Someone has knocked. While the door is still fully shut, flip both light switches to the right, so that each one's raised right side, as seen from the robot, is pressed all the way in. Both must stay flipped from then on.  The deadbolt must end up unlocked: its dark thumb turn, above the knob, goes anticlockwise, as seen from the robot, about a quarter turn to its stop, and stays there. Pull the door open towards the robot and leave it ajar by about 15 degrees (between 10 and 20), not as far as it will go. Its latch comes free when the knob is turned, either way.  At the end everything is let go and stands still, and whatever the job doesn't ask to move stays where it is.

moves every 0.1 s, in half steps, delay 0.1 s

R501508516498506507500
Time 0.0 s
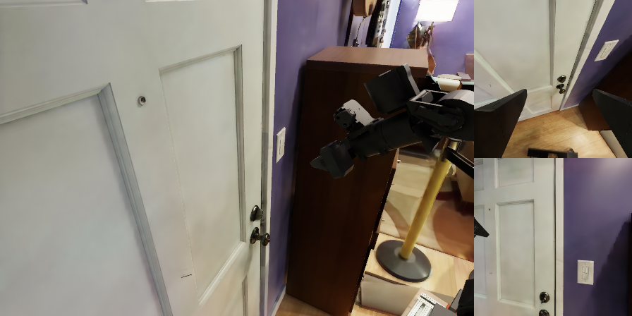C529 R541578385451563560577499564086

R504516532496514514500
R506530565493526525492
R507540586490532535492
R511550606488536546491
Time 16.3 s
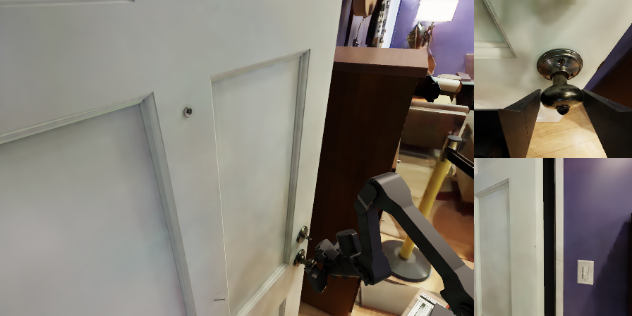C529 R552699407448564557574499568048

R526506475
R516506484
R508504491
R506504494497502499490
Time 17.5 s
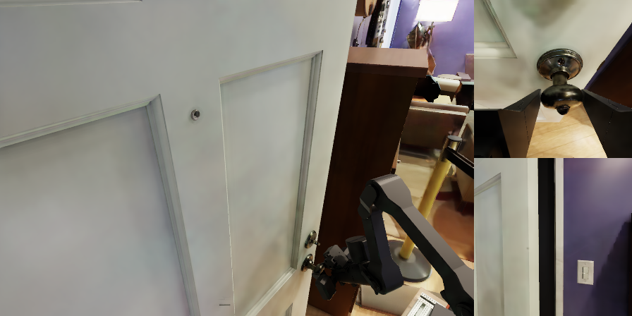C529 R556699402450564558576500565055

R512488486495500497517
R520470479494500496500
R532456469494500494507
R538450461494498494507
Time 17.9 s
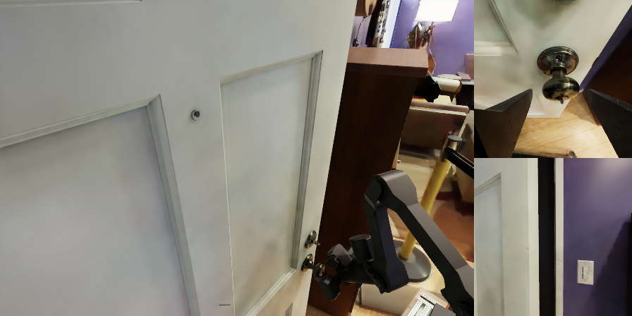C529 R560694399453568556576499565074

R529458467494500496506
R520472479495500497500
R508486493
R504496499
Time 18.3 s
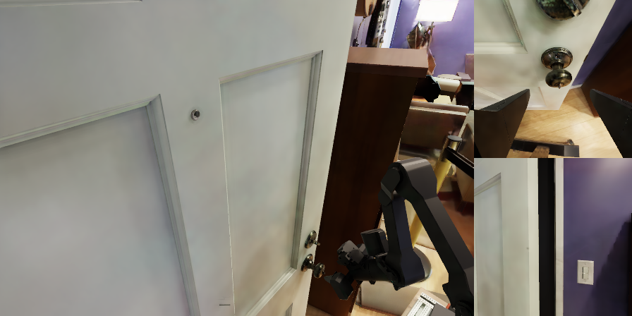C529 R565688394454571554576500565078

hold
hold
hold
hold
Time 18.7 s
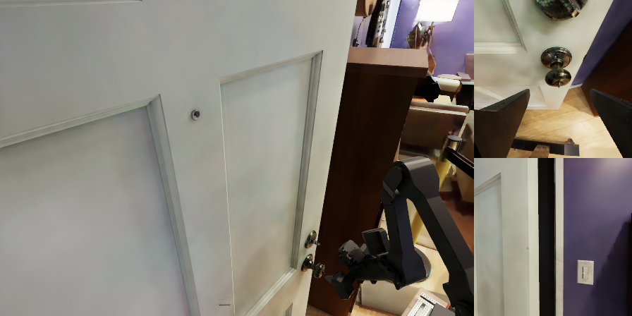C529 R565688394454571554576500565078

hold
hold
hold
hold
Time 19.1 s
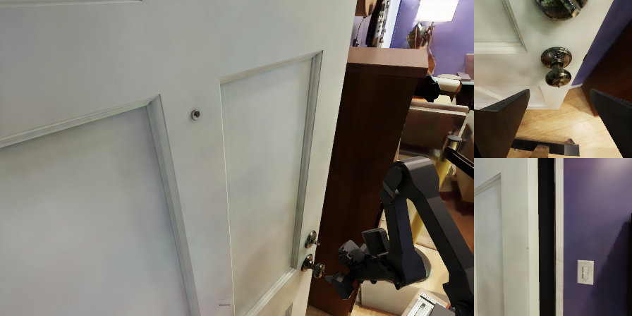C529 R565688394454571554576500565078

hold
hold
hold
hold
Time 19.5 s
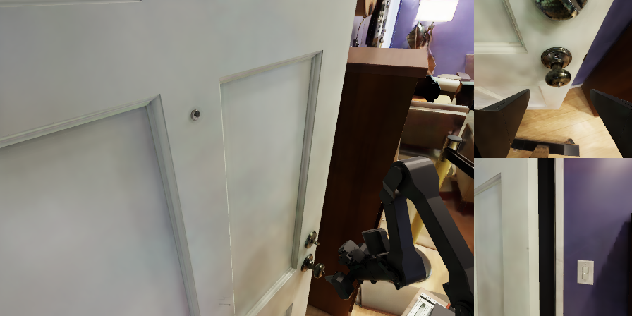C529 R565688394454571554576500565078

hold
hold
hold
hold
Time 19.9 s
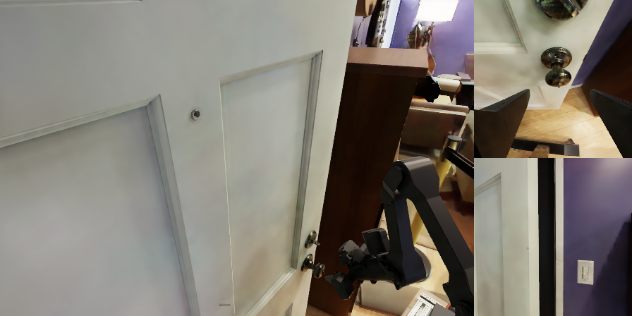C529 R565688394454571554576500565078

done
